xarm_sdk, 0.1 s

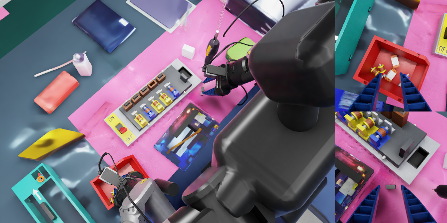R 282 -158 63, 46 37 -81, 63 -78 0, 42. L 246 341 117, 50 14 -85, 28 -96 0, 36. Camera 62 298 1150, 23 -24 -94, -73 -69 0
right.set_servo_cartesian([282.0, -157.6, 63.0, -179.9, -36.0, 38.8])
right.set_gripper_position(349)
left.set_servo_cartesian([245.9, 340.9, 116.9, 179.8, -31.4, 16.2])
left.set_gripper_position(296)

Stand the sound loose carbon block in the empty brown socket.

right.set_servo_cartesian([282.3, -156.6, 58.3, -179.8, -35.8, 38.7])
right.set_gripper_position(353)
left.set_servo_cartesian([246.0, 341.2, 126.2, 179.8, -31.9, 16.3])
left.set_gripper_position(301)
